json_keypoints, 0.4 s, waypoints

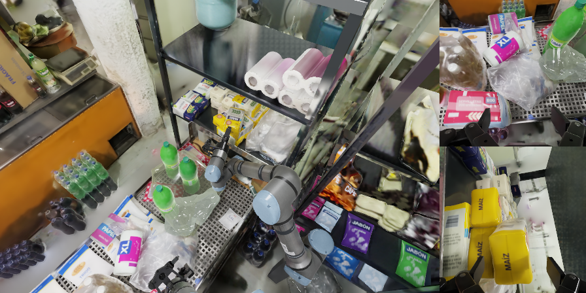R 688 -397 336, 41 -91 -9, -13 -16 98, 88. L 374 313 418, 49 1 -87, -1 -100 -1, 87. Camera 178 274 1341, 38 -45 -81, -76 -65 0
{"right": {"points": [638.7, -288.1, 346.9, 695.2, -388.1, 282.9, 681.2, -405.5, 388.2]}, "left": {"points": [315.1, 311.9, 522.5, 373.8, 258.9, 417.5, 374.7, 366.3, 418.7]}}

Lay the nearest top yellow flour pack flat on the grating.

{"right": {"points": [630.0, -290.4, 327.6, 677.5, -397.0, 266.9, 679.4, -403.0, 374.3]}, "left": {"points": [315.1, 311.9, 522.5, 373.8, 258.8, 417.5, 374.7, 366.4, 418.7]}}
